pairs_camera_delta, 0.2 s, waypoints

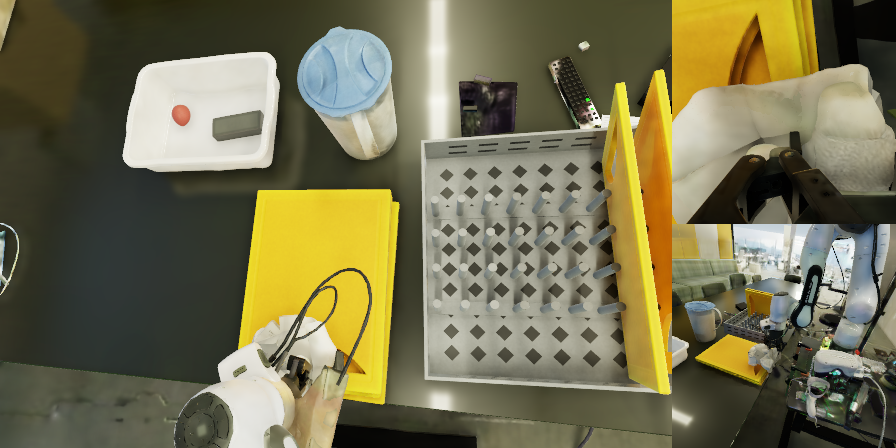R -59 302 773, 23 26 94, -26 95 -20, 51. Camera 906, -24 -25 -94

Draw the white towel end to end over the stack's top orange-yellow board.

position x=+1 y=+2 z=-6 rotation rx=+0.4 ry=+0.7 rz=+0.2 grip=-37
